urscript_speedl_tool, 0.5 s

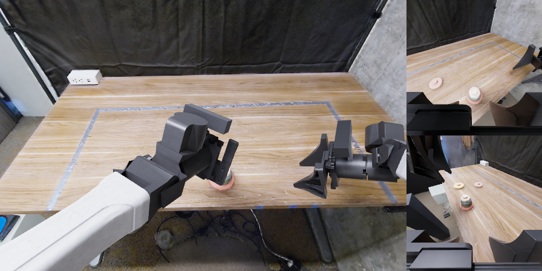R 261 505 321, -78 48 41, 47 0 88, 74. L 16 441 321, 45 52 73, 85 0 -53, 74. Camera 626, -1 73 68, 100 1 0

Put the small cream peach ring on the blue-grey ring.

speedl(in_tool([0.000, 0.000, 0.000, 0.00, 0.00, 0.00]), a=5) # right
rq_move(0) # right
speedl(in_tool([-0.003, 0.000, -0.019, -0.01, -0.03, -0.01]), a=5) # left
rq_move(0) # left
